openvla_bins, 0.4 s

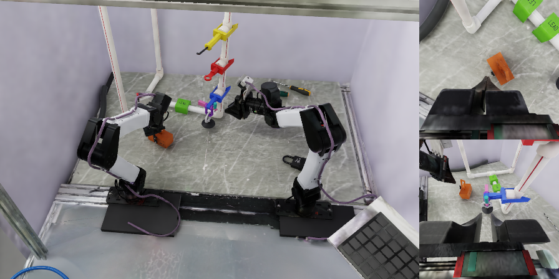R 74 -122 1443, -86 -22 47, 48 -65 58, 23. L -234 -33 1481, -31 1 95, 90 -32 29, 0. Camera 1165, -1 -68 -74

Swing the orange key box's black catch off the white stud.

128 128 128 128 128 128 64 141 134 123 128 128 128 0
